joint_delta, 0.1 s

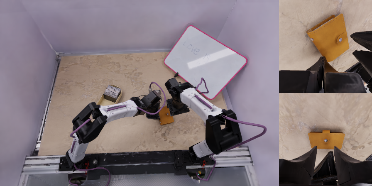R joints 21 89 60 -60 10 101, 249 -207 70, 6 -16 -99, -99 -17 -3, 42. L joints -58 121 83 -21 7 -48, 226 -135 32, 17 -51 -84, -23 -85 47, 0. Camera -86 -27 938, 47 0 -88, -4 -100 -2

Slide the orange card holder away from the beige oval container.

R510521483526500524499 L508468484534483438500
